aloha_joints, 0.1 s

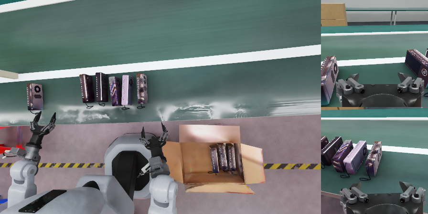R joints -111 65 66 134 30 -41 -29, 332 -318 129, 76 23 -61, 25 -97 -6, 90. L joints 100 -71 -39 -130 -21 26 0, 412 254 120, 91 -12 -40, -11 -99 4, 90. Camera 403 -503 954, 1 17 -99, -4 -98 -17
[1.750, -1.247, -0.688, -2.277, -0.371, 0.446, -0.007, 1.00, -1.932, 1.132, 1.152, 2.339, 0.532, -0.708, -0.510, 1.00]

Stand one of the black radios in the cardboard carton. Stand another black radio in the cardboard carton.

[1.676, -1.169, -0.840, -2.279, -0.516, 0.692, 0.003, 0.65, -1.869, 0.826, 1.021, 2.316, 0.907, -0.742, -0.103, 0.65]
